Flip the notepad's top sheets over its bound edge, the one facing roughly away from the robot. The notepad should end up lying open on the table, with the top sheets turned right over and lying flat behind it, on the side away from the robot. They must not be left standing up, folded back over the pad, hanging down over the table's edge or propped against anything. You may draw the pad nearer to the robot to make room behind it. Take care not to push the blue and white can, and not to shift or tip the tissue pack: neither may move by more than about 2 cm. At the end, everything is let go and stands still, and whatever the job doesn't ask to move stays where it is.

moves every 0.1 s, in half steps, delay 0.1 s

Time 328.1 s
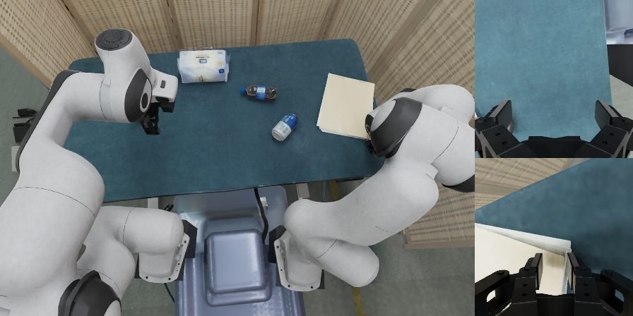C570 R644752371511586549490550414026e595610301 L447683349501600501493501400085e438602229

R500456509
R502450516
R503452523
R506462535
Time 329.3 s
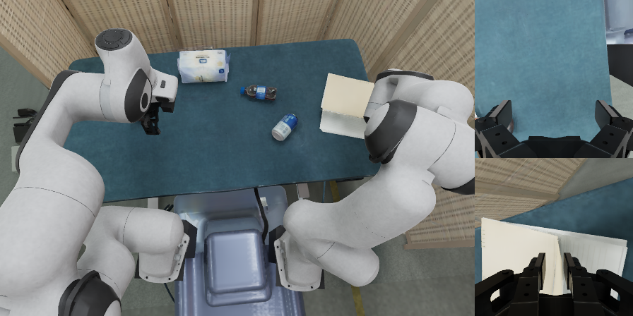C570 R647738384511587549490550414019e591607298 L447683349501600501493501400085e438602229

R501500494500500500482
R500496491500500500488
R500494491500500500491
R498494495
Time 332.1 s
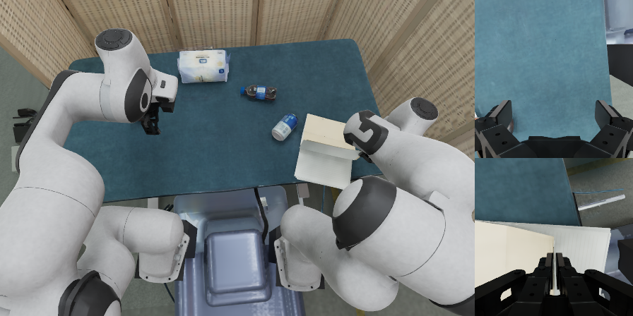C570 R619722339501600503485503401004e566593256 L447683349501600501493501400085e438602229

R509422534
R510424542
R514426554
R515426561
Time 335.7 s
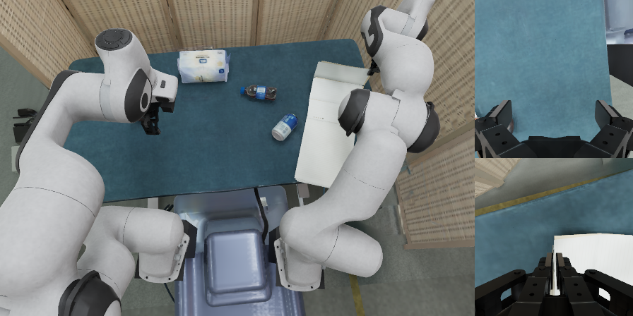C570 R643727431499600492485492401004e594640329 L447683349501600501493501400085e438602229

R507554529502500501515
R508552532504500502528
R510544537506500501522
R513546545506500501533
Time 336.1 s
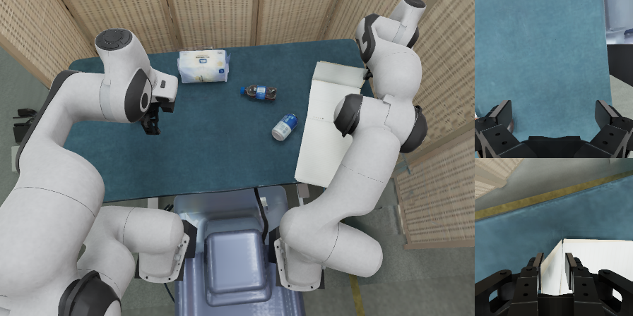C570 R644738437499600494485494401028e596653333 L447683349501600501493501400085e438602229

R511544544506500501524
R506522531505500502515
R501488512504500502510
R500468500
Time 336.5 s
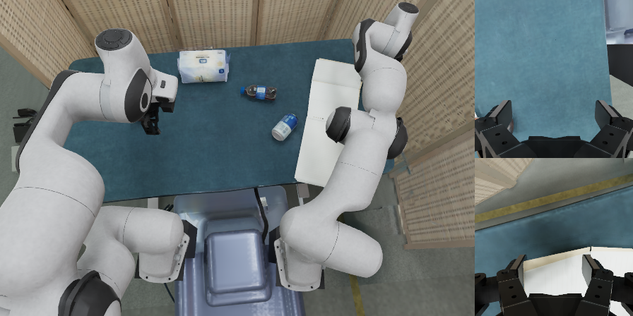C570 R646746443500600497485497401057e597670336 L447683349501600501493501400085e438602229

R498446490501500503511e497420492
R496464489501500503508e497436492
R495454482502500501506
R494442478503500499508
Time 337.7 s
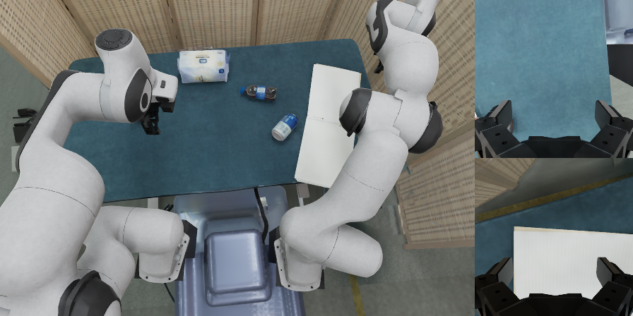C570 R644718435500600499484499401085e594637327 L447683349501600501493501400085e438602229

hold
R498504499
hold
hold
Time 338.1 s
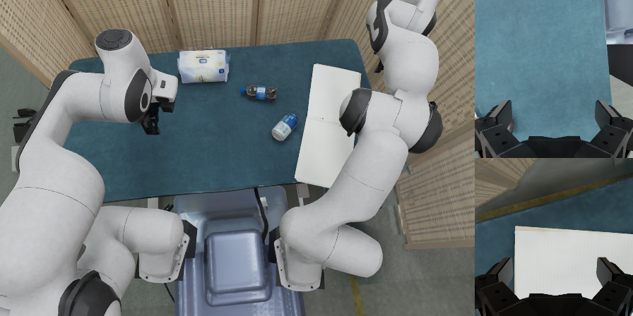C570 R644717435500600500485500401085e594637327 L447683349501600501493501400085e438602229

hold
hold
hold
hold
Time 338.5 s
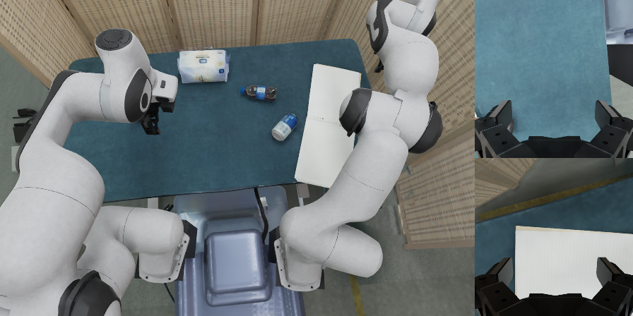C570 R644717435500600500485500401085e594637327 L447683349501600501493501400085e438602229

hold
hold
hold
hold
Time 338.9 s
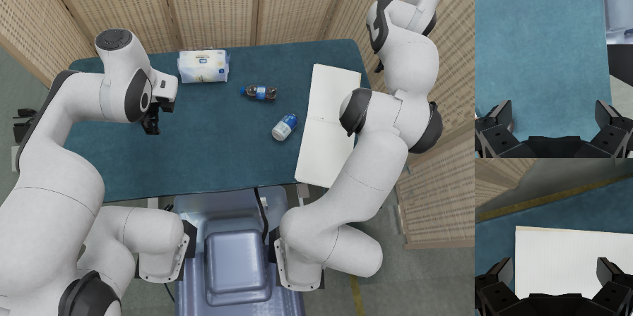C570 R644717435500600500485500401085e594637327 L447683349501600501493501400085e438602229

hold
hold
hold
hold
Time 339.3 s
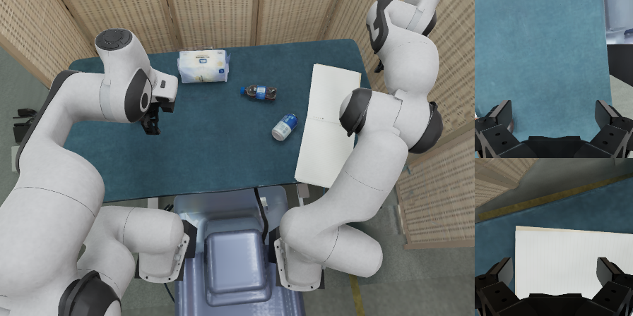C570 R644717435500600500485500401085e594637327 L447683349501600501493501400085e438602229

done
